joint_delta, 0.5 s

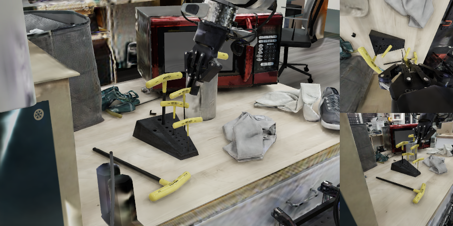R joints 15 -14 -4 -140 24 130 -89, 457 155 183, 5 34 -94, -99 10 -2, 13. Camera -276 772 533, 74 -55 -40, -60 -80 0

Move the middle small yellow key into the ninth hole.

R502519495483522531475487
